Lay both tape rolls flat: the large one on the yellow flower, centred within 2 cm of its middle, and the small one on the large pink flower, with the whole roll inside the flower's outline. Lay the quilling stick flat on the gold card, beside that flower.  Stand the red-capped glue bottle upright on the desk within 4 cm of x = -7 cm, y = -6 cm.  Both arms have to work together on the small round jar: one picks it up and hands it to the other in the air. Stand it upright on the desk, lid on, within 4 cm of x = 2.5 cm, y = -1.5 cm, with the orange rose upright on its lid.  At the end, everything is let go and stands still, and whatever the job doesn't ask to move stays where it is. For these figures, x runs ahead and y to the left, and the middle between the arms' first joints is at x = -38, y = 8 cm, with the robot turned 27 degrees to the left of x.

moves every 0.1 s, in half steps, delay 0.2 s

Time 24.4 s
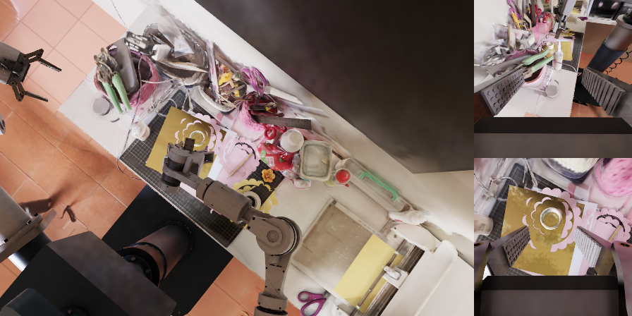C585 R465791287507593535598500480067e520682232 L376756325576557469463499407081e311758299

R500496504
R499496503
R499498503
hold
hold
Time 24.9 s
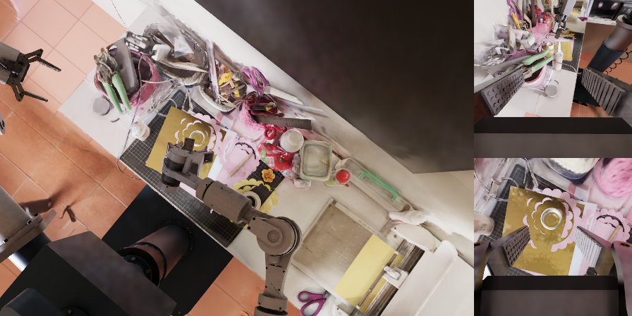C585 R465791287507593535598501480067e520681232 L376756325576557469463499407081e311758298

hold
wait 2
L501502502499500498500e501502497
L506508503498500492500e501506488
L509516504495500487500e501510477
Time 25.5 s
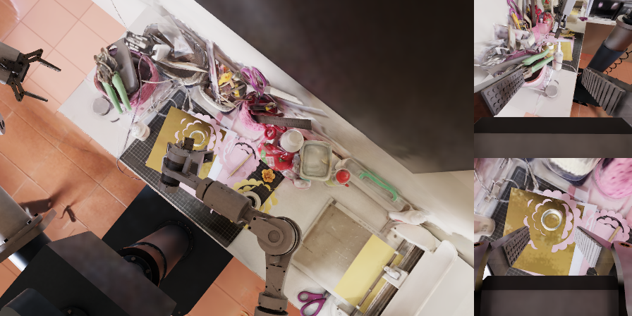C585 R465791287507593536598501480067e520682232 L376756325576557469463499407081e311758298

L512528505493500481500e501512468
L513538507491496478500e501514459
L511550508490492476500e501516450
L509562509489490474500e503516446
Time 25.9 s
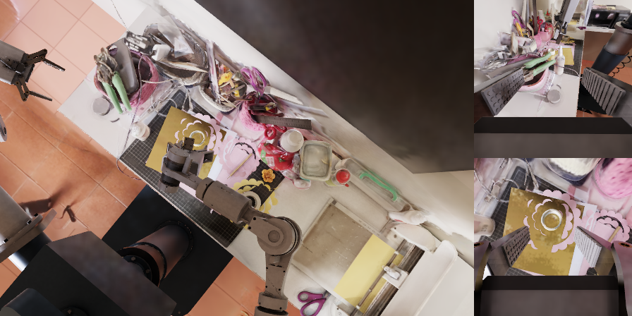C585 R465791287507593536598501480067e520682232 L378760327583546468463501407081e311760292

L505574504490488476500e504514444
L502582499492484480500e503512442
L499588494492482484500e505510441
L495590487494482488500e505508445
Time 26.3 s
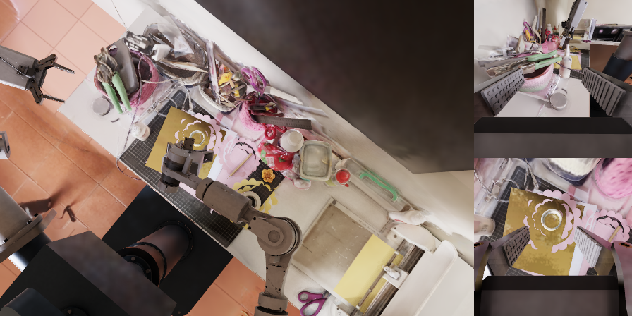C585 R465791287507593536598501480067e520682232 L380774329592528473471502404081e312763281

L495584482494484489500e504506451
L494574480495486494500e504504460
L494556480496488497500e504502469
L495532487499494498500e503502480
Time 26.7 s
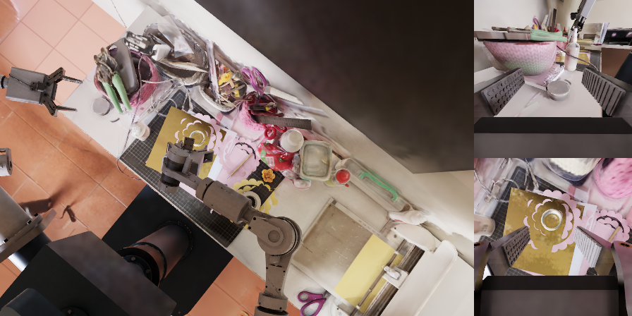C585 R465791287507593536598501480067e520682232 L379792326597518485484501401081e313765270

L497512495e502500495
hold
hold
hold
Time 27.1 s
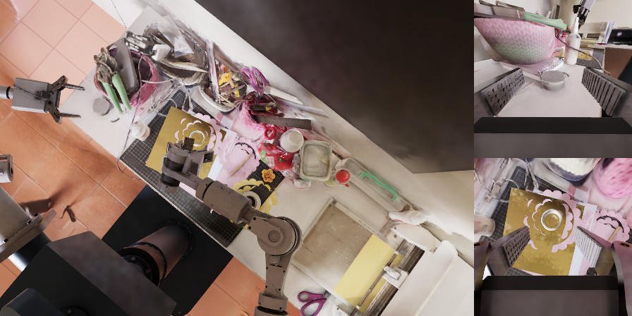C585 R465791287507593536598501480067e520682232 L378799324598517488488499401081e313765266

hold
R497498495496504502500 L506506499500494500500
R494496488495508503500 L511510499500490500500
R489494483493510504500 L513514495498488501500
R486492482491514505500 L516518496500484500500e496494457
R484492482491514505500 L518520495499484498500e494492454
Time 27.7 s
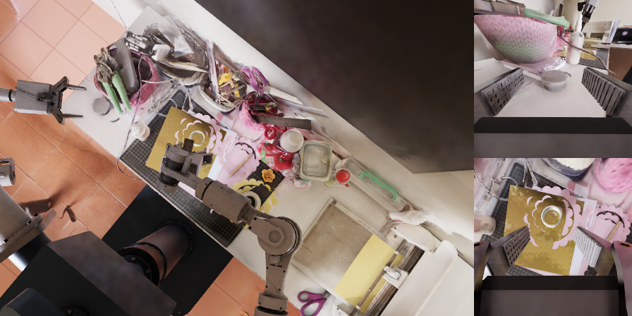C585 R465790285507594533597501476067e520682232 L380800324598517493493500400081e314765263

R483492480489514506500 L515520490497486499500
R485492481489514506500 L517518493500486500500
R485492481491514505500 L520516494500486500500
R484492479491514505500e494514501 L521514498498492501500e500494478
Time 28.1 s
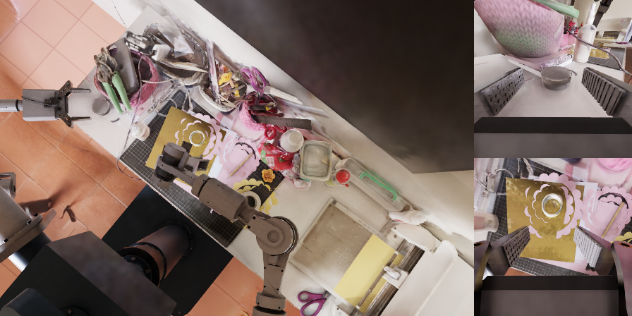C585 R462789281506597524594503465067e518682232 L383804324598517505505500400081e315765254

R485492481490512503500e494516501 L522512500500496500500e491494491
R484496483491510505500 L519508497
R489496488493510504500 L515506499
R495498494496506502500 L509502500498500501467
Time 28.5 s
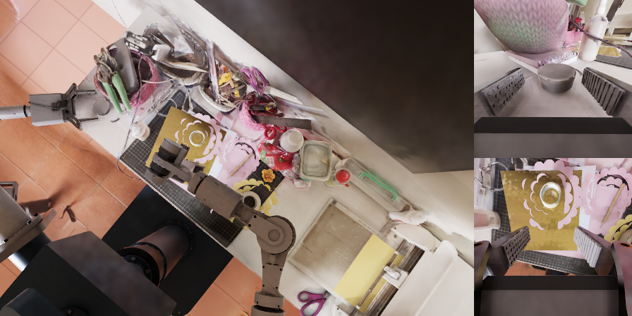C585 R459787277506598517590502456067e517684233 L387807324598517511511500401081e317765249

L502500499498500501467e492496502
L500500500500500500476
L499502498500502500494
L500502500500500500494
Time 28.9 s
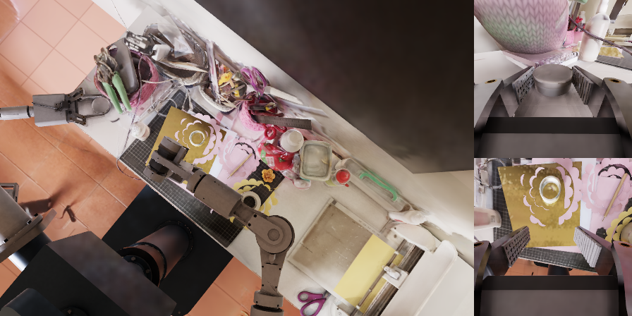C585 R458786275505599514588502453067e516684233 L389807324598517511511500401055e317765249

L500500500500500500494
R498494496 L498494496500500500504
R496490493498502501500 L496488497
R493486490496506502500 L495482496
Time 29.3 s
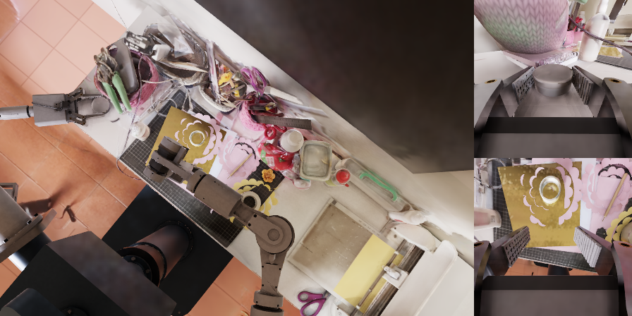C585 R457786275505599514588503452067e516684233 L389807324598517511511500401055e316764248

R491482487496506502500 L495478494e474484493
R488480486496506502500 L494478492e469480492
R489480488495506503500 L492480489
R489480488495504503500 L493478490
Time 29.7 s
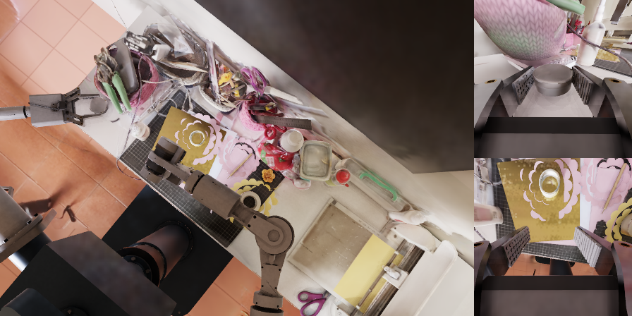C585 R455784272504599511586502449067e516683233 L388803323598517511512500401055e314762246

R491480487496506502500 L494478492
R491480487496506502500 L493478490e471480492
R489480488496506502500 L493478490e467476493
R489482488496506502500 L494480488
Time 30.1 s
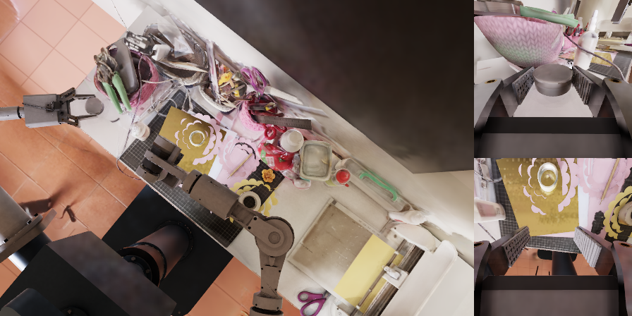C585 R453779269502600507583502445067e515681233 L387798321598517511512500401055e310759244

R489482488495506503500 L493478490
R488480486495506503500 L491478491
R491480487496506500500 L493478490e472476494
R491480487496506500500 L493478490e468472494
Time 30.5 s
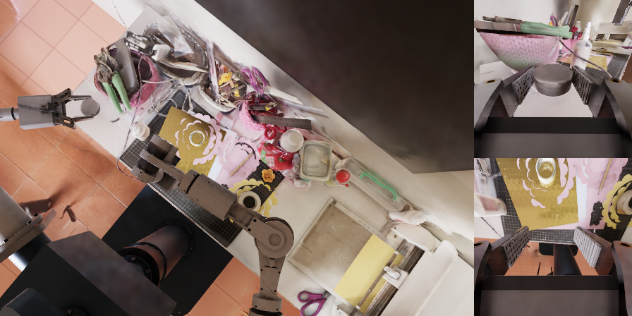C585 R451775266501600503581501441067e515680233 L385793319598518511511500401055e306755241

R489480488496504502500 L491480487
R490480489 L493478490
R489480488498502501500 L494478492
R491480487 L491478491e475476495
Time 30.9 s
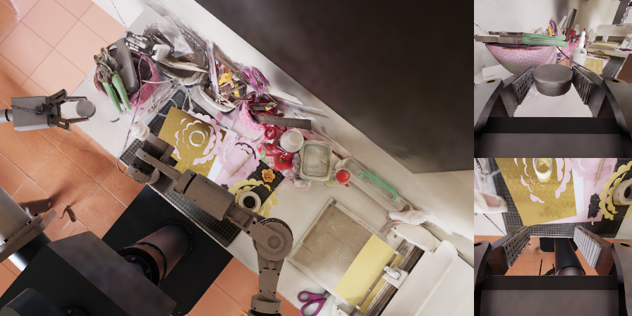C585 R449771263500600500578500438067e514677233 L384788317598518511511500401055e301751239

R492480489 L491478491e471472497
R492480489 L492478489
R491480487 L493478490
R489478488e496474497 L493478490
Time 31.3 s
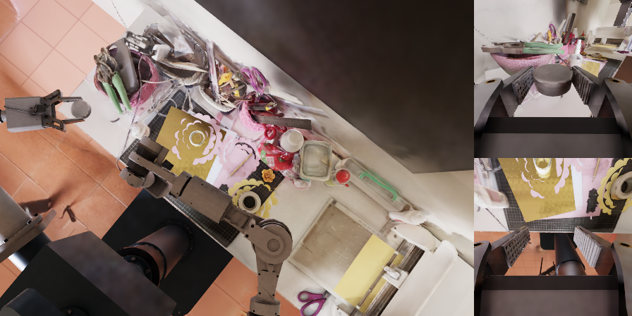C585 R447767261500600499578500437067e513675233 L382783316598518511512500401055e297746237

R490478489e494472497 L491478491e478474496
R493480490 L491478491e474472498
R492480489 L491480491
R493484490 L494484492
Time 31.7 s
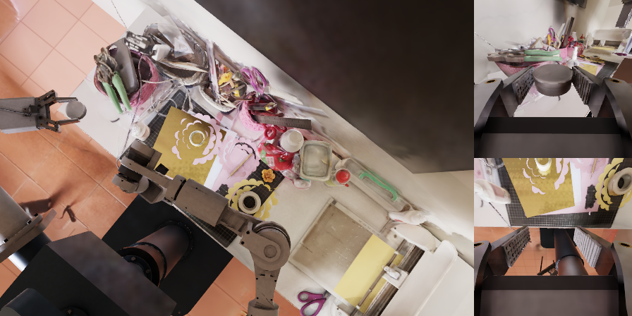C585 R445762258500600499578500437067e512671232 L381777314598517512512500401055e294742235

R495486494 L495486494
R498492496 L496492497e486486503
Le489490506
hold
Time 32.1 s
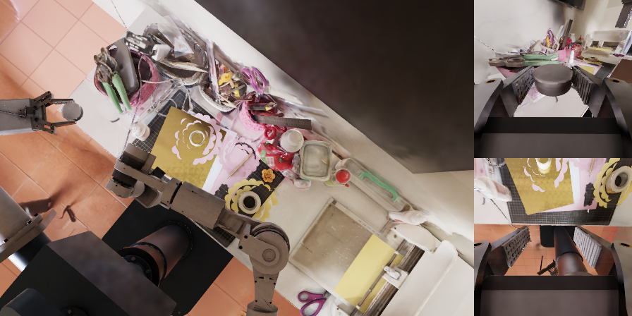C585 R443759256500600499578500437067e511668232 L380774312598518511512500401055e292739234

hold
hold
L509500500499502498500e500504509
L535498498500508496500e499512523
L565492495501514493500e497520542
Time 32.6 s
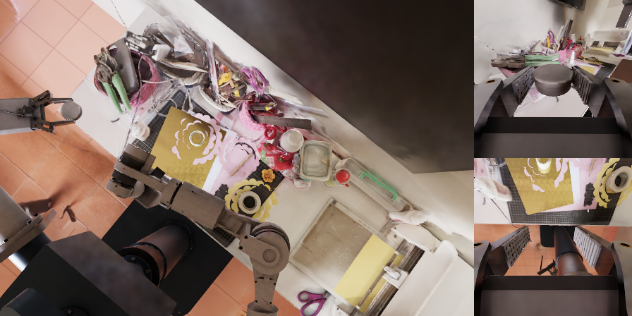C585 R443759256500600500578500437067e511668232 L380774313598518511511500401055e291738235

L594484489502518490500e498526560
L617480477501524488500e501530576
L631474461498530488500e506534594
L636470445500532487500e510532605
